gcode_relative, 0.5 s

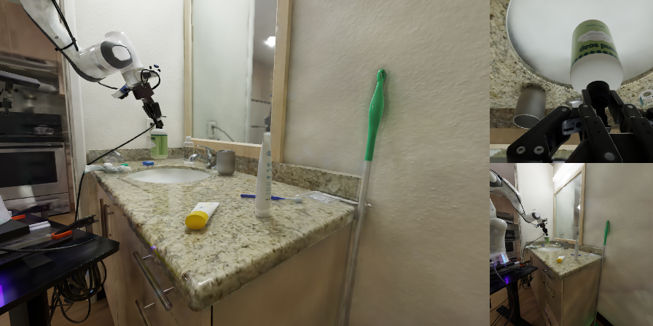R 515 -104 220, 38 -19 -91, 45 89 0, 27. Camera -187 -799 201, 91 38 -15, 39 -92 3

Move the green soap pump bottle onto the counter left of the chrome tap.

G91 G1 X109.3 Y34.9 Z-4.7 A0.0 B0.0 C5.1 S0.4
